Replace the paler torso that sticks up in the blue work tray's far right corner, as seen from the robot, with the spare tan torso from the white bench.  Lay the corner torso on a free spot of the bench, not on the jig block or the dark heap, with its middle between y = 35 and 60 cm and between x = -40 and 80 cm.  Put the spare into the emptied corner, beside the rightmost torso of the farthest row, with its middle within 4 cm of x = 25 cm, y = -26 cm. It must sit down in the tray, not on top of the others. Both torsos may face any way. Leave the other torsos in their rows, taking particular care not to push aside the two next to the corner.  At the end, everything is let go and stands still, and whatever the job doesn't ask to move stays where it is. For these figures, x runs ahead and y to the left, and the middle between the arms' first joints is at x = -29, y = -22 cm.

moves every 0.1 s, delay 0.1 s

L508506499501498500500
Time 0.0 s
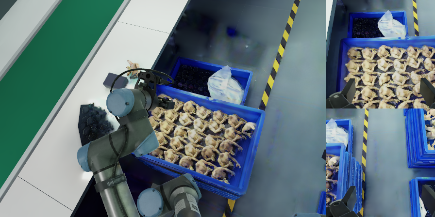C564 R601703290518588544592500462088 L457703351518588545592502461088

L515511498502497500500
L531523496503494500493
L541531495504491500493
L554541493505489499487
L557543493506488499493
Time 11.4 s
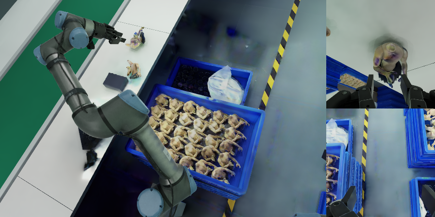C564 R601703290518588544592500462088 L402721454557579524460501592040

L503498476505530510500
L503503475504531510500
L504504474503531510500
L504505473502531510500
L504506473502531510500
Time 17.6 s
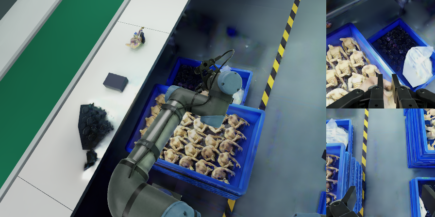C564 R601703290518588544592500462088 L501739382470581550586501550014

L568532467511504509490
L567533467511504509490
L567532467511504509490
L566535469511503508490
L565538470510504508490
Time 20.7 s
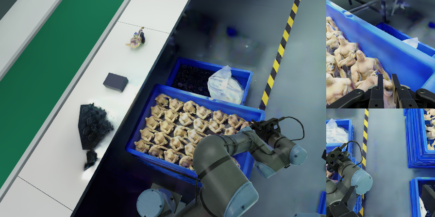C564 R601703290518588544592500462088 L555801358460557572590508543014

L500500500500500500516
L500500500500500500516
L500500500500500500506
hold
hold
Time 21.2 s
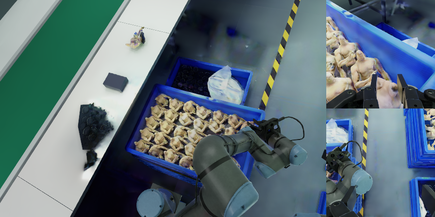C564 R601703290518588544592500462088 L555801358460557572590508543030

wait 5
L502488497
L503477495
L506461490497501497507
L507455488495502495507
L510444483489504491522
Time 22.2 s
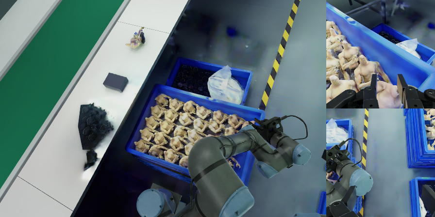C564 R601703290518588544592500462088 L556792355462559571590507543034

L511440481485505488516
L509447484486505489522
L507460488490503491509
L503481494495502496507
L502491498
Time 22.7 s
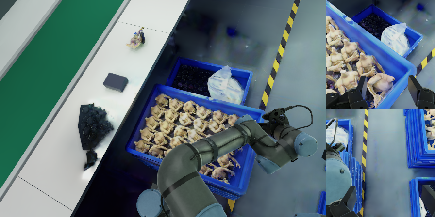C564 R601703290518588544592500462088 L560771348476576560593501537060

hold
hold
hold
hold
hold
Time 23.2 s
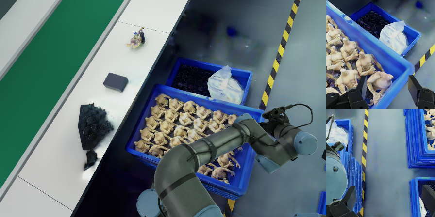C564 R601703290518588544592500462088 L560769348477577560593500536060

hold
hold
hold
hold
hold
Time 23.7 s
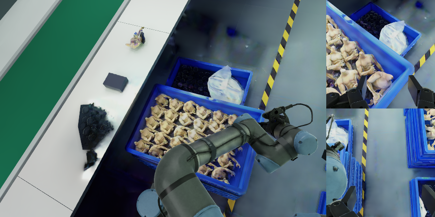C564 R601703290518588544592500462088 L560769348477577560593500536060

hold
hold
hold
hold
hold
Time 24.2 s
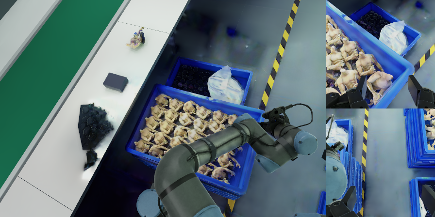C564 R601703290518588544592500462088 L560769348477577560593500536060

done
